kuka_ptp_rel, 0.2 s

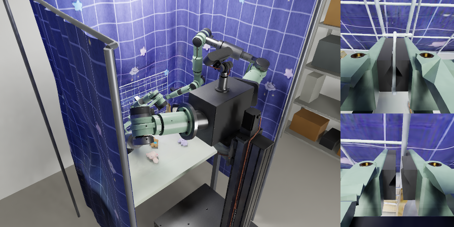R joints 18 94 93 103 10 -49 9, 613 -218 269, 80 2 -60, 5 -100 2, 5. L joints 34 94 -34 -96 -2 104 -75, 584 103 319, 74 -2 -67, -1 -100 2, 2. Camera -684 852 1265, 63 -53 -56, -65 -76 0

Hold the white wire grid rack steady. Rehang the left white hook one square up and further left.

R: GRIP(0.0)
L: PTP_REL {A1 -0.26, A2 -0.71, A3 -1.35, A4 -1.75, A5 -1.58, A6 1.23, A7 1.26}
L: GRIP(0.0)
